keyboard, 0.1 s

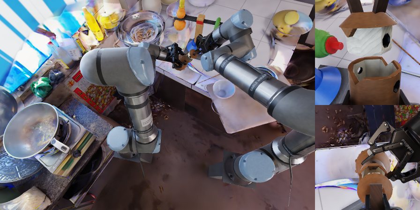R 151 722 653, -43 85 31, -66 -53 53, 17. L 85 833 690, 77 60 19, -5 36 -93, 58. Camera 973, -10 91 41, 99 11 0

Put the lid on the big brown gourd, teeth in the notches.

R> a1 x17 L> x40
